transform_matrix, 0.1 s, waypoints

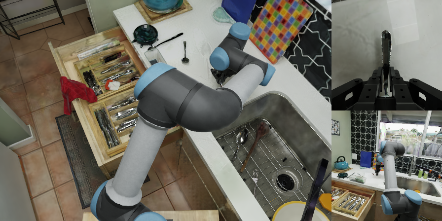R 655 -304 61, -2 8 -100, -23 97 8, 10. Camera -91 -41 1058, 51 -1 -86, -2 -100 0
matrix: -0.972 -0.234 -0.025 0.655 -0.236 0.969 0.078 -0.304 0.006 0.082 -0.997 0.061; gripper: 0.010

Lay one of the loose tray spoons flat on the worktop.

matrix: -0.916 -0.400 -0.036 0.653 -0.401 0.912 0.085 -0.356 -0.002 0.092 -0.996 0.046; gripper: 0.000
